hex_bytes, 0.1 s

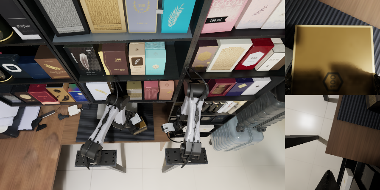R 174 1117 308, -33 94 -10, -26 2 97, 0. L -73 1225 396, 50 84 22, 45 -3 -89, 88. Camera 1339, -2 88 47, 100 2 0

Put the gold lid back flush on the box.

800800800800800800FF58157FF8197F780881E1A7
